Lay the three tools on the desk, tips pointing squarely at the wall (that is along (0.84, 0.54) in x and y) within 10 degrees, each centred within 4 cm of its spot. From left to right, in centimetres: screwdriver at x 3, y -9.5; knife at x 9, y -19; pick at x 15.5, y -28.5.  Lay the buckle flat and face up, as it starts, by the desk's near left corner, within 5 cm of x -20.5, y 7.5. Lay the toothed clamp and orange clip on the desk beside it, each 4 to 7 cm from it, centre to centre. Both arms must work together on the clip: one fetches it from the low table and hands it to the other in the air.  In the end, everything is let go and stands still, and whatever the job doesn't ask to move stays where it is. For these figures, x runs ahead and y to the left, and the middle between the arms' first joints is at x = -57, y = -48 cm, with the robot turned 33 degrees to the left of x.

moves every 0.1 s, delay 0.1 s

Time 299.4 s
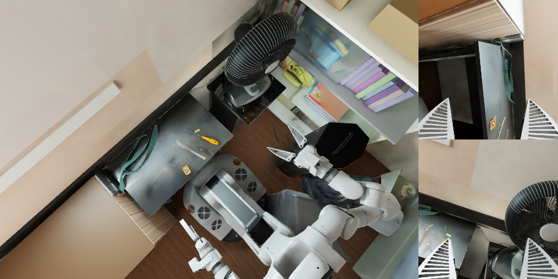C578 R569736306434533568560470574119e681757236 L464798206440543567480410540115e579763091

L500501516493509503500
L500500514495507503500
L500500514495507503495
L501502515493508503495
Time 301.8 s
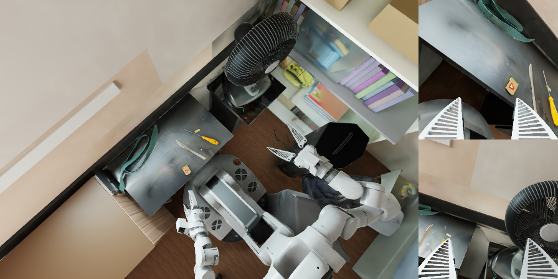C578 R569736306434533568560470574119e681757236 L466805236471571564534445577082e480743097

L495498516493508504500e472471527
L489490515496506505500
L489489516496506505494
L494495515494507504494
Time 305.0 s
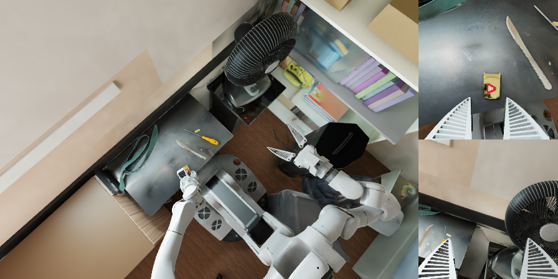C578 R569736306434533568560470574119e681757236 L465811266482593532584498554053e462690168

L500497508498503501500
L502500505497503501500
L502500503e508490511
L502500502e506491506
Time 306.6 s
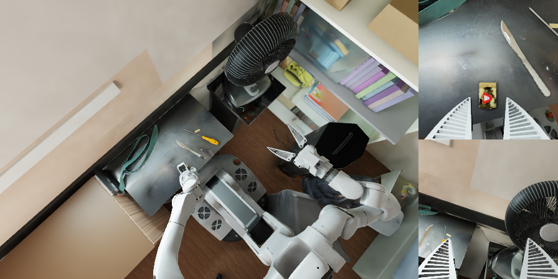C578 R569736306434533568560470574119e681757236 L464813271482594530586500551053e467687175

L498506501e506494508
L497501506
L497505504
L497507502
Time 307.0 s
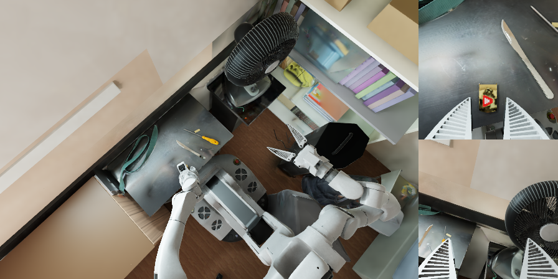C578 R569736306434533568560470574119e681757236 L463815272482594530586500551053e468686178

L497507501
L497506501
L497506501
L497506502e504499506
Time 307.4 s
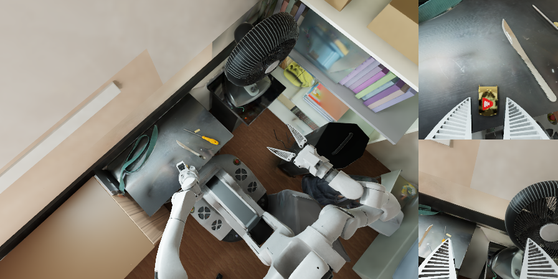C578 R569736306434533568560470574119e681757236 L462816273482594530586500551053e468687179

L498505501e504498506
L498502503
L498504501
L498506500
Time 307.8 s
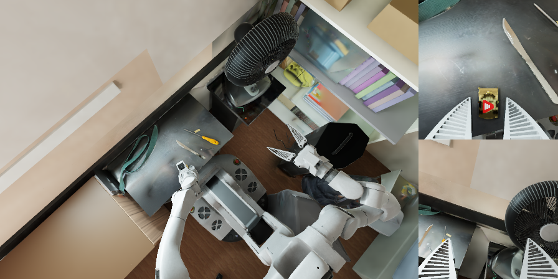C578 R569736306434533568560470574119e681757236 L462818273482594530586500551053e469687181

L499505500
L499505500
L498506500
L498505500
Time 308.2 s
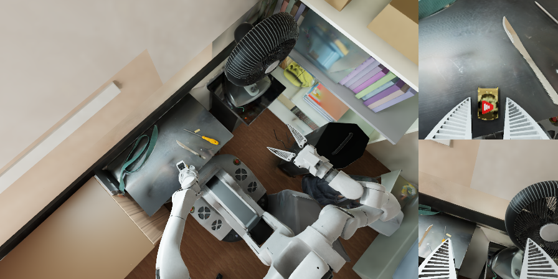C578 R569736306434533568560470574119e681757236 L462820273482594530586500551053e469688181

L499503499
L499502499
L499502499
L498502499
L498502499
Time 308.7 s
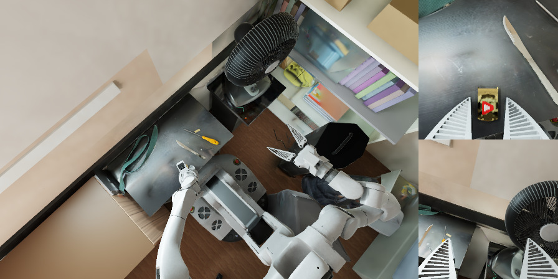C578 R569736306434533568560470574119e681757236 L462820273482594530586500551053e469688181

hold
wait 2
L500500500500500500495
L500500500500500500495
L500500500500500500495
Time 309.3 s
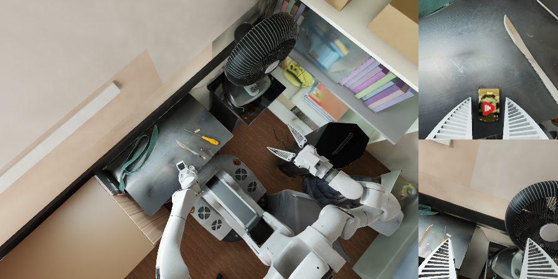C578 R569736306434533568560470574119e681757236 L462820273482594530586500551048e469689181

L500500500500500500495
L500500500500500500495
L500500500500500500495
L500500500500500500495
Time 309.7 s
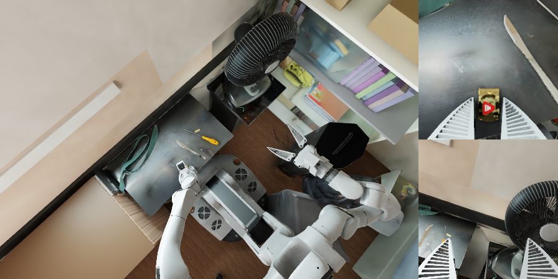C578 R569736306434533568560470574119e681757236 L462820273482594530586500551041e469689181

L500500500500500500495
L500500500500500500495
L500500500500500500495
L500500500500500500495
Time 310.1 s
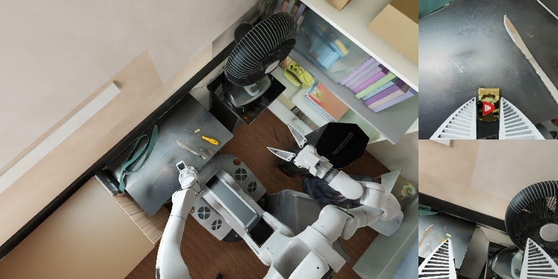C578 R569736306434533568560470574119e681757236 L462820273482594530586500551034e469689181

L500500500500500500495
L500500500500500500495
L500500500500500500495
L500500500500500500495
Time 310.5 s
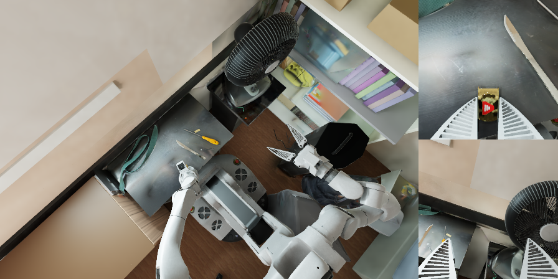C578 R569736306434533568560470574119e681757236 L462821273482594530586500551031e469688181

L500494500500500500508
L500488500
L500486500
L501486500
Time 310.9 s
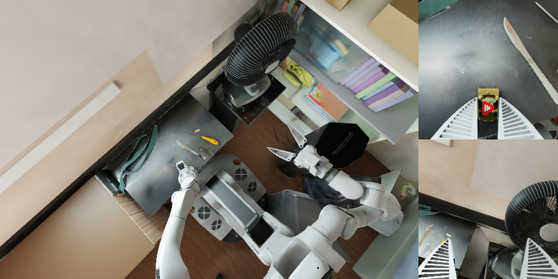C578 R569736306434533568560470574119e681757236 L461818273482594530586500550031e469687181

L501485500
L501483500
L501488500
L501494500
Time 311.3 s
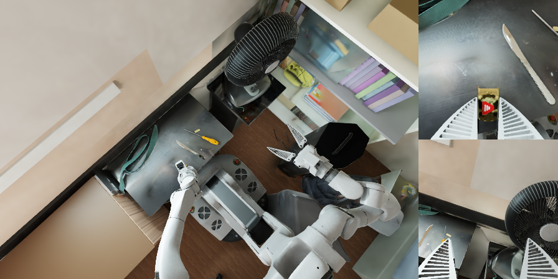C578 R569736306434533568560470574119e681757236 L461813273482594530586501551031e470685179

L501498499
hold
hold
hold
hold
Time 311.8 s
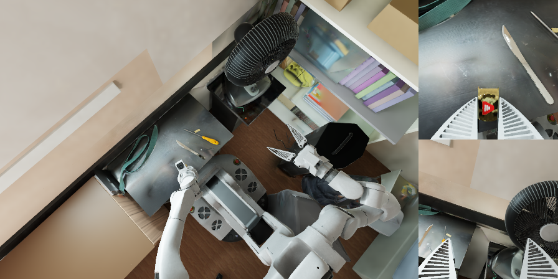C578 R569736306434533568560470574119e681757236 L461812273482594530586501551031e470684179

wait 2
L495500497
L490500493
L487500491
L491500494
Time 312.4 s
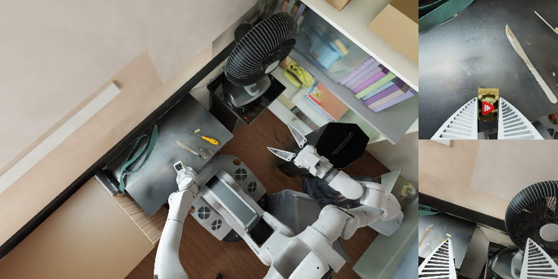C578 R569736306434533568560470574119e681757236 L459812271482594529586500551031e469684177

L491500494
L489501493
L487501492
L487500492
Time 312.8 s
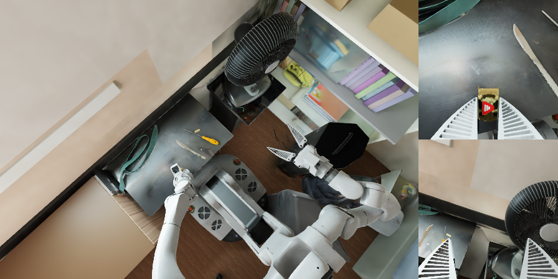C578 R569736306434533568560470574119e681757236 L455812268482594529586500551031e468684174

L486500492
L486500492
L488500493
L488500493
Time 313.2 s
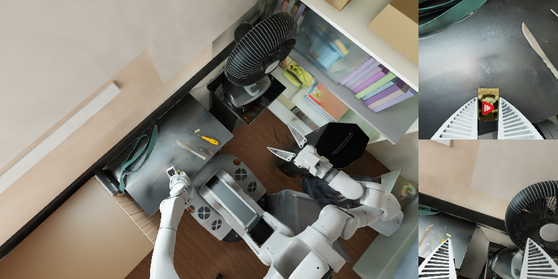C578 R569736306434533568560470574119e681757236 L451812265482594529586500551031e466684171

L487500492
L486500492
L486500492
L486500492e494505489
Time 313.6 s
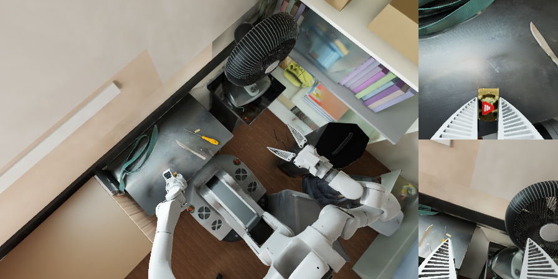C578 R569736306434533568560470574119e681757236 L446812261482594529586500551031e465684168

L485500491e494506489
L485503489
L491503494
L491502494
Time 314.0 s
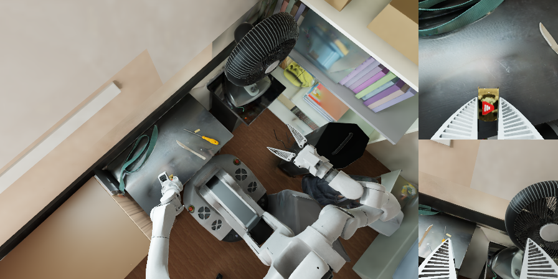C578 R569736306434533568560470574119e681757236 L442812259482594529586500551031e463685165

L489501492
L486501491
L486500492
L486500491
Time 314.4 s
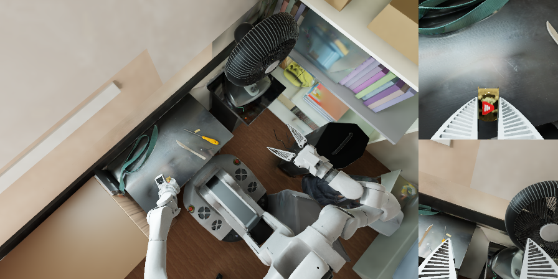C578 R569736306434533568560470574119e681757236 L437812255482594529586500551031e463685162

L486500491
L485500491
L490501494
L491501494
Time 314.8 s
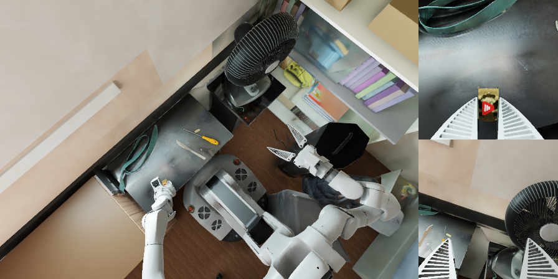C578 R569736306434533568560470574119e681757236 L433812252482594529586500551031e462686160

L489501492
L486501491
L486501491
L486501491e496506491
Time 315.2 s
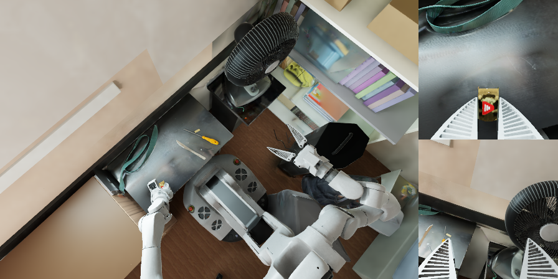C578 R569736306434533568560470574119e681757236 L429812249482594530586500551031e461686158

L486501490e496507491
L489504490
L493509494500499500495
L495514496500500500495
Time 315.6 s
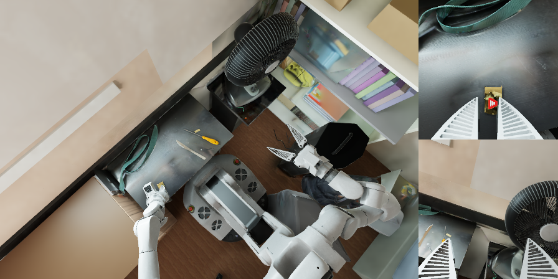C578 R569736306434533568560470574119e681757236 L425813247482594530586500551027e461688156

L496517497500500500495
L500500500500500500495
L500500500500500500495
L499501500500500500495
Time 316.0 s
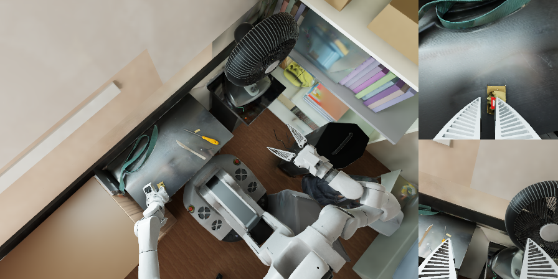C578 R569736306434533568560470574119e681757236 L424815246482594530586500551019e460689156

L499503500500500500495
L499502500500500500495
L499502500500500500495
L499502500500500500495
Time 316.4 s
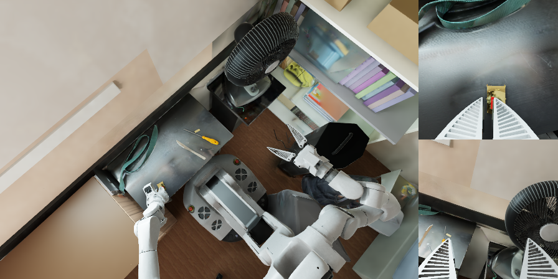C578 R569736306434533568560470574119e681757236 L424815246482594529586500551012e460689156

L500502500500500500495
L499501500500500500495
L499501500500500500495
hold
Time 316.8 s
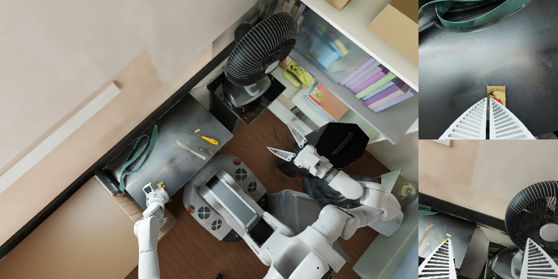C578 R569736306434533568560470574119e681757236 L424815246482594530586500551000e460689156

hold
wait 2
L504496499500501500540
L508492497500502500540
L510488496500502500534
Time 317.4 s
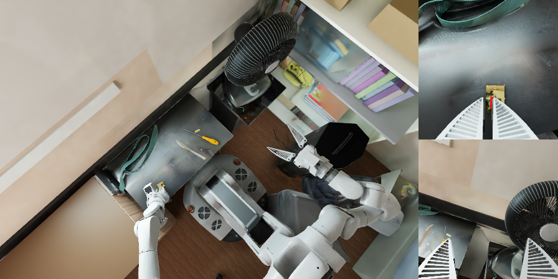C578 R569736306434533568560470574119e681757236 L426814246483594530587500550033e460689155

L506491496500501501513
L507492497500500500509
L509491497500500500506
L505493498
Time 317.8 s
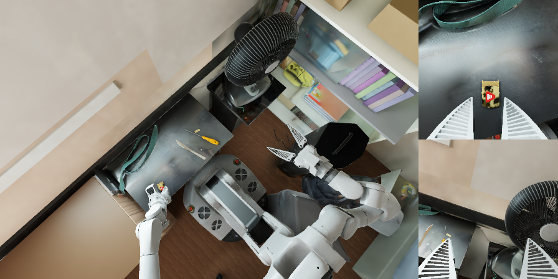C578 R569736306434533568560470574119e681757236 L429811245483594530587501549048e461687152

L502497499
hold
hold
hold
L500503501
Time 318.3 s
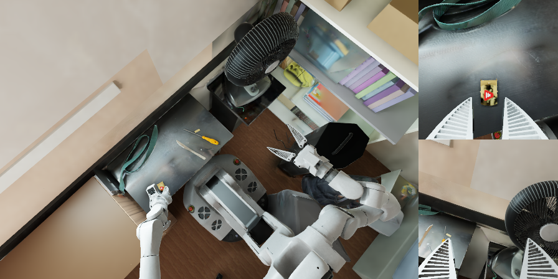C578 R569736306434533568560470574119e681757236 L429811245482594530587501549048e461687152

L498507504
L497509506
L497508507
L498504505
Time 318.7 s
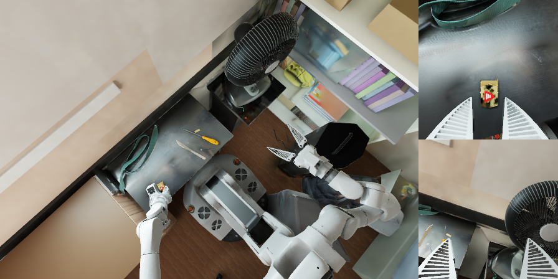C578 R569736306434533568560470574119e681757236 L428813246483594530587501549048e460688154

L498504505
L498504506
L498505506
L498505505
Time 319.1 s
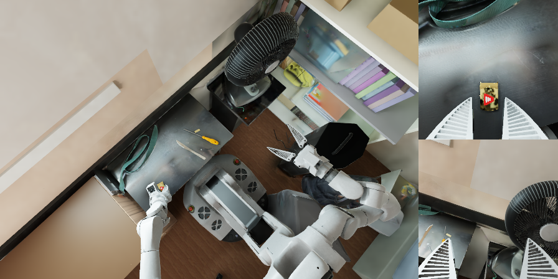C578 R569736306434533568560470574119e681757236 L428815247483594530587501549048e460689156

L498504505
L498504505
L498504505500499500500
L498504505
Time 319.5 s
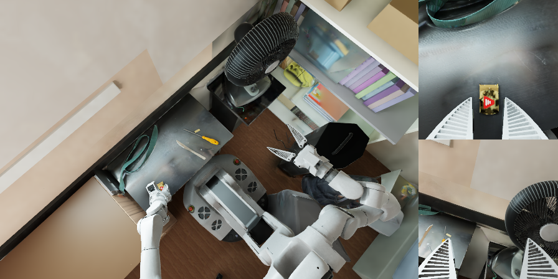C578 R569736306434533568560470574119e681757236 L427817248483594529587501549048e460690157

L499502505
L499503504
L500504504
L500505503
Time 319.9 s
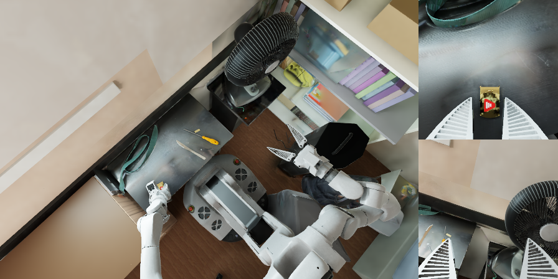C578 R569736306434533568560470574119e681757236 L427819248482594529587501550048e460690159

L500503503
L499503503
L499504503
L500504502
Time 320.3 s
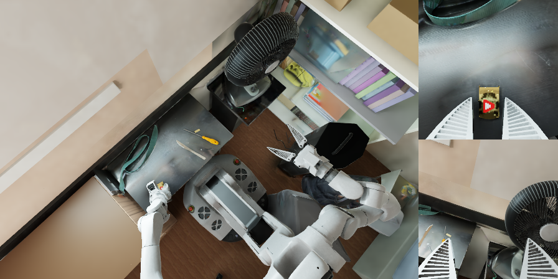C578 R569736306434533568560470574119e681757236 L427820249483594529587501550048e460691159

L500502502
hold
hold
hold
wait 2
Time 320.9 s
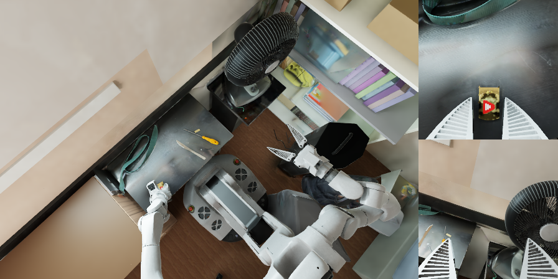C578 R569736306434533568560470574119e681757236 L427821249482594529587501550048e460692160

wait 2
L500500501501500500495
L500500500500500500495
L500500499500500500495
L500500499500500500495
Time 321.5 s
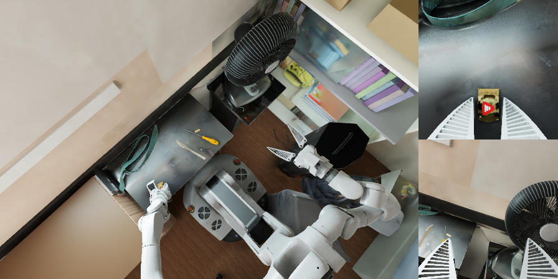C578 R569736306434533568560470574119e681757236 L427821249482594530587501550043e460692160

L500500499500500500495
L500500500500500500495
L500500500500500500495
L500500500500500500495
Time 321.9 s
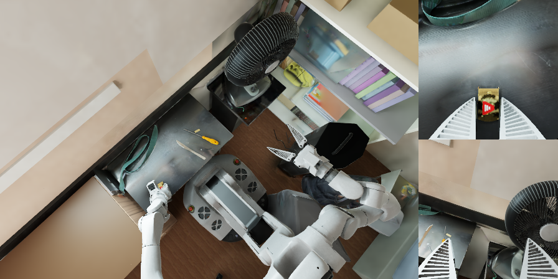C578 R569736306434533568560470574119e681757236 L427821249482594530587501550035e460692159

L500500500500500500495
L500500500500500500495
L500500500500500500495
L500500500500500500495
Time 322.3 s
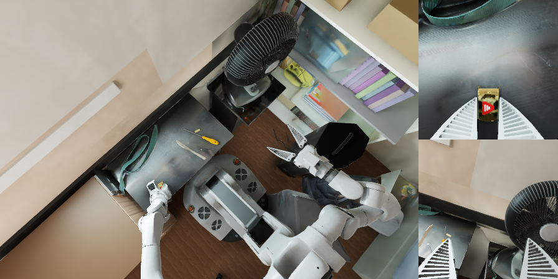C578 R569736306434533568560470574119e681757236 L427821249482594530587501550032e460692159

L500500500500500500495
L500495500500500500508
L500491500
L500487500
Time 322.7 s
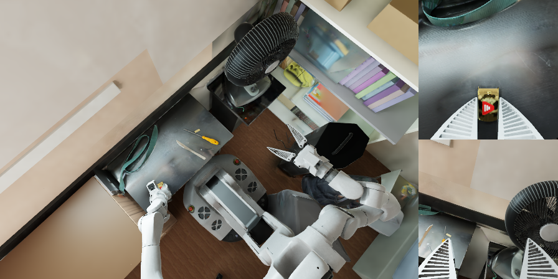C578 R569736306434533568560470574119e681757236 L427819249482594530587501549031e460691159

L500485500
L500490500
L500496500
hold
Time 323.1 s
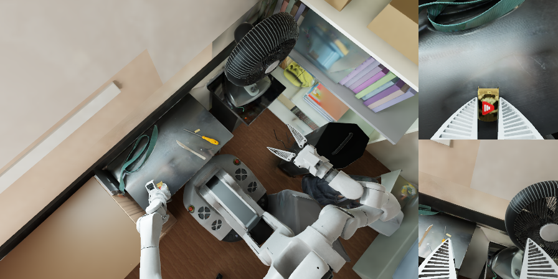C578 R569736306434533568560470574119e681757236 L427816249482594530587501549031e460689158

hold
L496498495
L493496491
L492497490
L494504493
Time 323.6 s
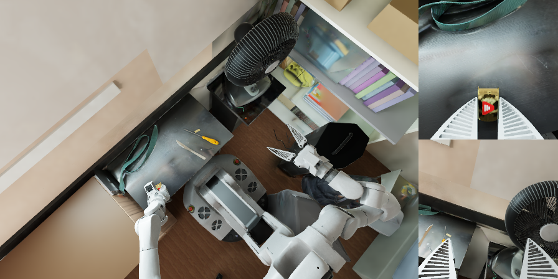C578 R569736306434533568560470574119e681757236 L425815247482594530587501550031e460689157

L497512496
L498512498
L499509499
L499507500
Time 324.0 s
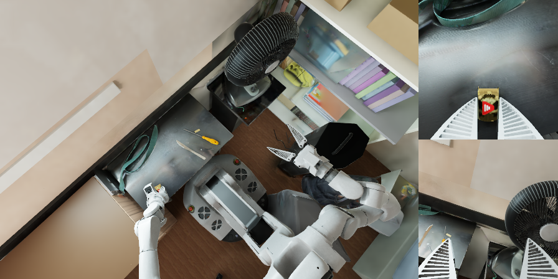C578 R569736306434533568560470574119e681757236 L424818246483594530587500550031e460690156

L499507500
L499508500
L499505500
L499503500
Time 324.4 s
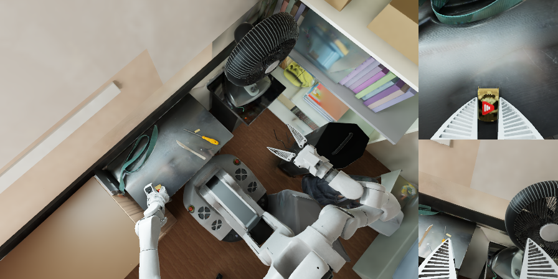C578 R569736306434533568560470574119e681757236 L424820246483594530587500550031e459691156

L499501500500500500514
L499501500500500500509
hold
hold
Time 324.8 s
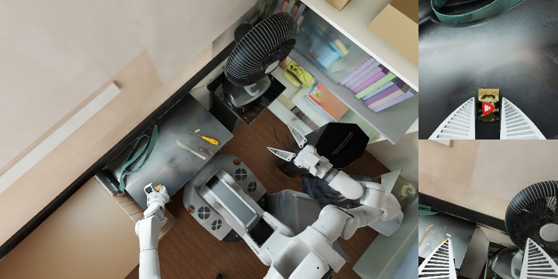C578 R569736306434533568560470574119e681757236 L424820246483594530587500550040e460691156

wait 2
L500495500
L500488500
L500484500
L500487500
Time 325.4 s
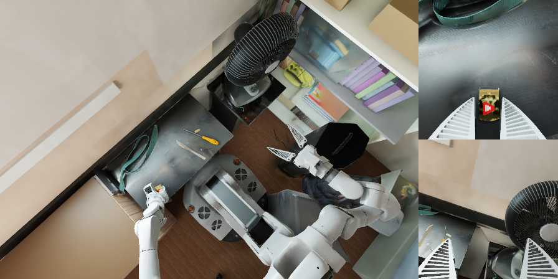C578 R569736306434533568560470574119e681757236 L424817246483594530587501550040e460690156

L500487500
L500485500e500498493
L500483501e500497493
L501488497
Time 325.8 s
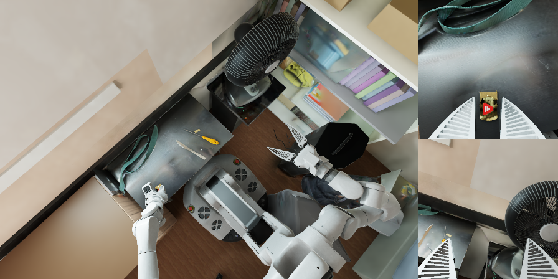C578 R569736306434533568560470574119e681757236 L424812246482594530587501549040e460689155

L500492498
L499494500
L500497499
L501498499
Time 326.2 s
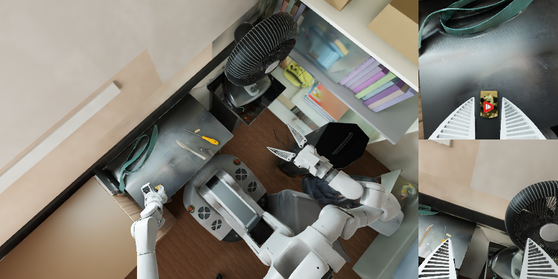C578 R569736306434533568560470574119e681757236 L424810246482594530587501549040e460688154

L501498499
hold
hold
hold
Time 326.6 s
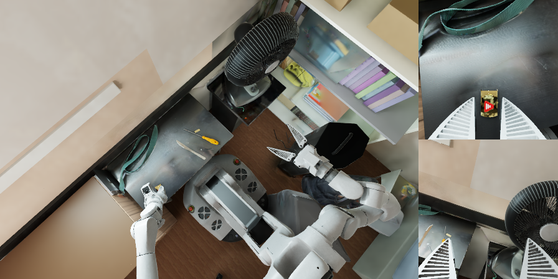C578 R569736306434533568560470574119e680758237 L424810246483594530587500550040e460688154

hold
R500505503499499499483
R499511506499499499483
R499513507498498498493
R499512506498498498500e502501493
R499512507e505498489
